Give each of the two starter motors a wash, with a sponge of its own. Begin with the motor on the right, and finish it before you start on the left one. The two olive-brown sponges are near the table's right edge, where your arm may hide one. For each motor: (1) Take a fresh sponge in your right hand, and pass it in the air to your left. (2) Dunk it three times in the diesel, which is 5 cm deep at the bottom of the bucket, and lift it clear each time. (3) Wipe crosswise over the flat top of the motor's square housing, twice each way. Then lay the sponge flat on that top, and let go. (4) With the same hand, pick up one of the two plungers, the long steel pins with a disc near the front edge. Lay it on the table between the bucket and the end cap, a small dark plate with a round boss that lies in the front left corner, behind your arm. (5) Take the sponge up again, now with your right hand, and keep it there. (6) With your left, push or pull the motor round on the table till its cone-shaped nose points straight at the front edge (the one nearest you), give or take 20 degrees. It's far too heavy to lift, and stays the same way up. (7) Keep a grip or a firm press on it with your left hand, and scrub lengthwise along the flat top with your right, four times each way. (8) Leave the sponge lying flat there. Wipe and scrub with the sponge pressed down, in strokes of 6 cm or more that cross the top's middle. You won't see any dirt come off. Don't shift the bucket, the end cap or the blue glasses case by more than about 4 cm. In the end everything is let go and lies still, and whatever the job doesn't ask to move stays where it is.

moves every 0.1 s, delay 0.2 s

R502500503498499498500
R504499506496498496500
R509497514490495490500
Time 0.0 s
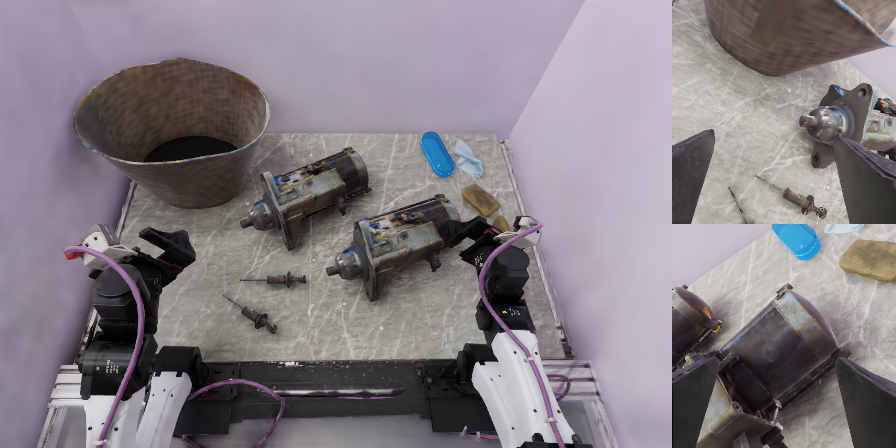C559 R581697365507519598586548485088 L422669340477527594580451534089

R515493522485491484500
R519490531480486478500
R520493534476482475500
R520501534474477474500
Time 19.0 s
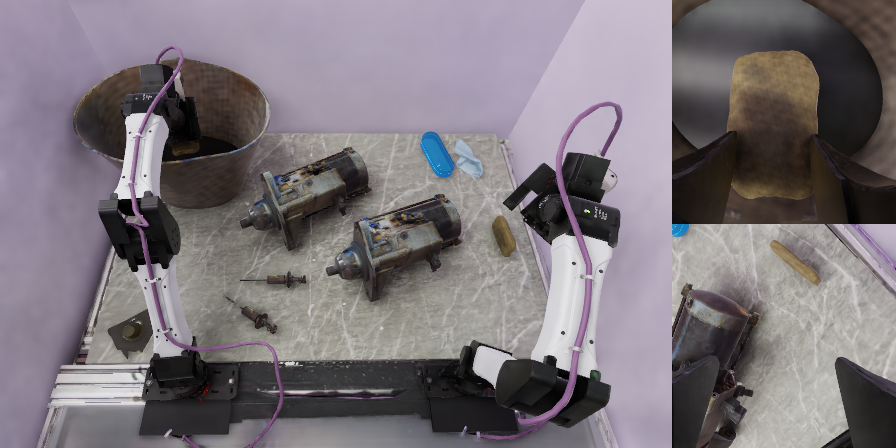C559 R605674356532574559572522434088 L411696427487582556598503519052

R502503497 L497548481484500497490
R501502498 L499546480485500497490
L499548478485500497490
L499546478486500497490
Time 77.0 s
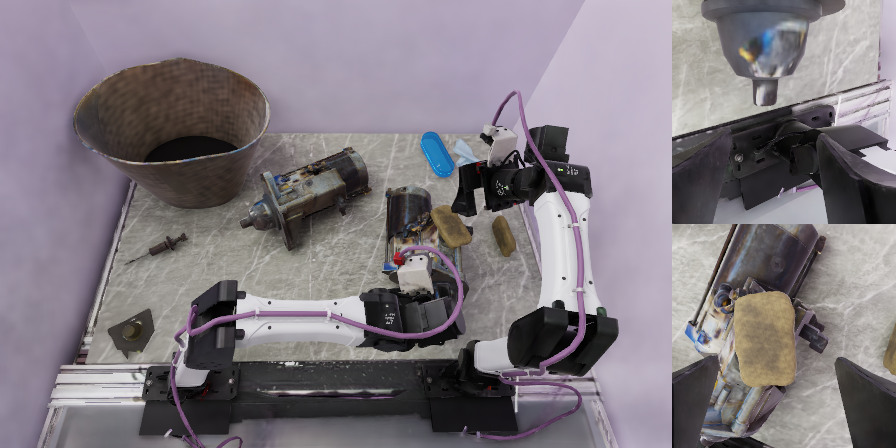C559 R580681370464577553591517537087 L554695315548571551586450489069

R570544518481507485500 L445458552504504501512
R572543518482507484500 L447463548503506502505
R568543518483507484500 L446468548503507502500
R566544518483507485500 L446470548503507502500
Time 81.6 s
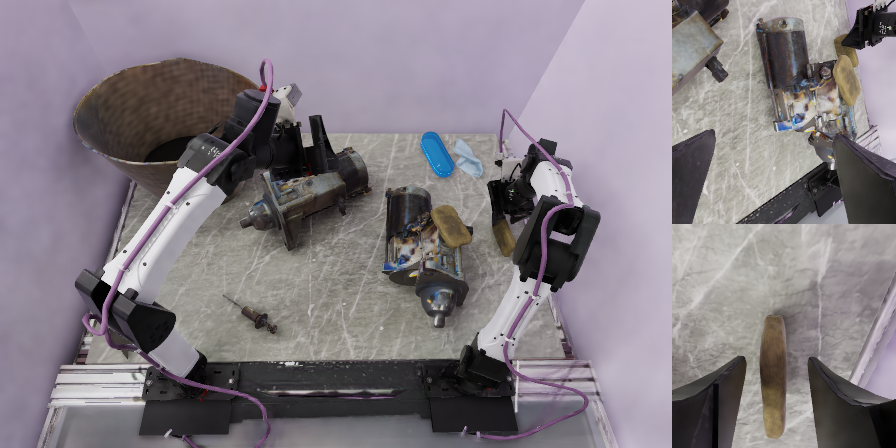C559 R619729388495596526599501515047 L497653376560558555579445472088

R499517498497502501500
R499511498498502501500
R499504499
R500498501
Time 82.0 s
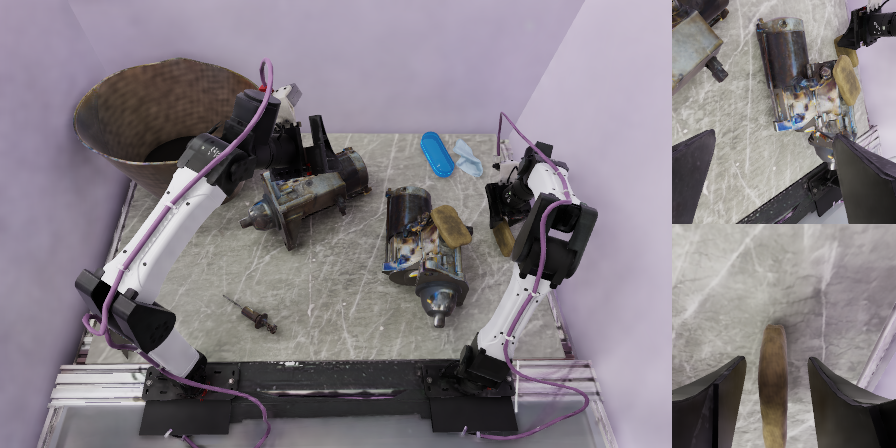C559 R618734387494597523599503514047 L497653376560558555579445472088

R500498501
R500498500
R500498500
R500498500
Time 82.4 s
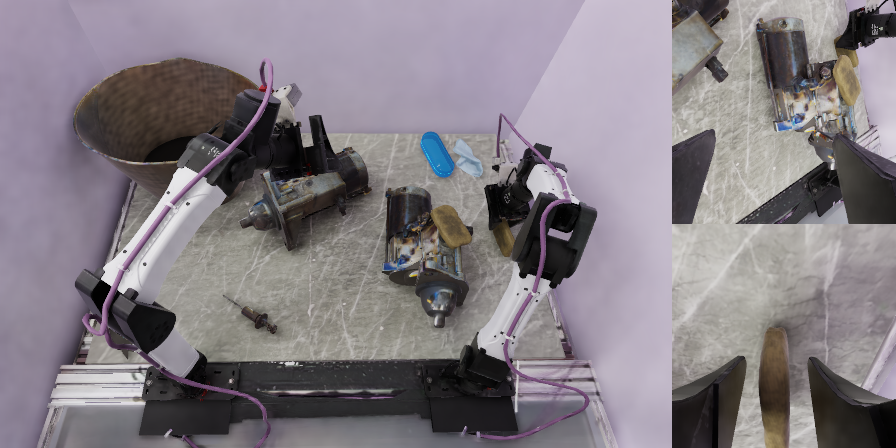C559 R618734387494597524599503513047 L497653376560558555579445472088

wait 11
R500498500500500500460
R500498500500500500460
R500498500500500500472
hold
hold
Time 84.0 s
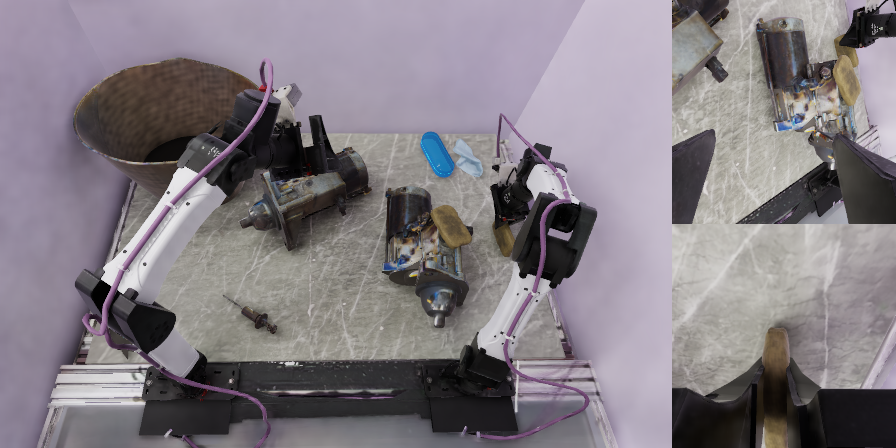C559 R618734387494597524599503513011 L497653376560558555579445472088

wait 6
R500499501
hold
hold
R501495503
R501490504
R503477508
R504467511
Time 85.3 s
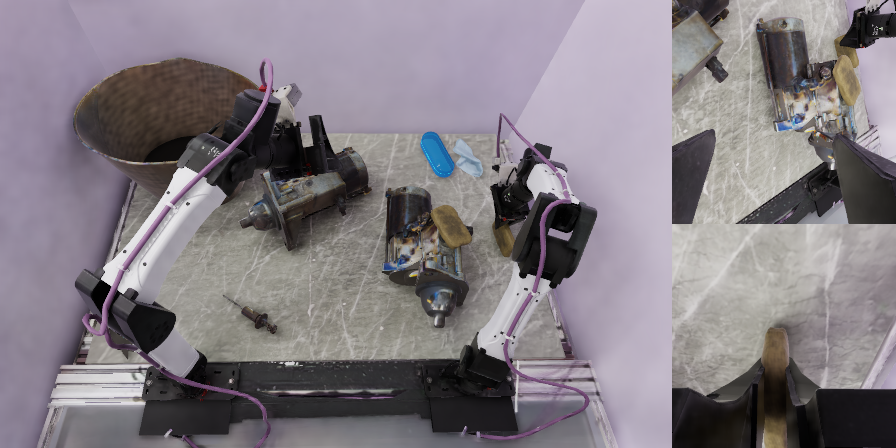C559 R618733387494597523599503513011 L497653376560558555579445472088

R503456511
R501452509497501503490
R490451500497503507490
R480453491496506511504
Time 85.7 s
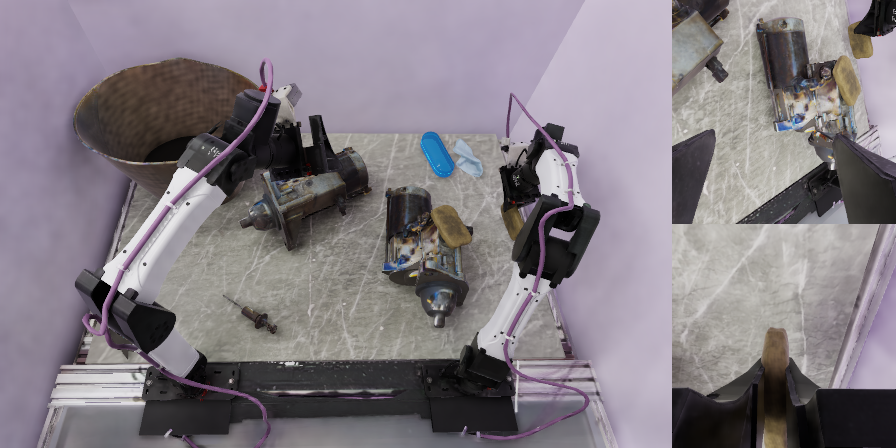C559 R622715395498595532599498513011 L497653376560558555579445472088

R467451482498509516500
R459444480501511519500
R449442481504512522490
R442436481506513523490
